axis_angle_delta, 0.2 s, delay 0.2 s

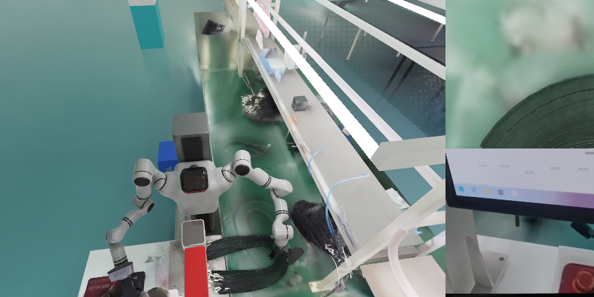R 425 -323 136, 77 22 -60, 27 -96 -1, 66. L 273 388 43, 0 3 -100, 41 -91 -3, 0. Camera 644 50 1341, -68 9 -72, 13 99 0

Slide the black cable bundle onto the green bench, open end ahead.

left position: 0.2 -0.3 -0.6; rotation: -0.50 -0.47 -0.73 0.3
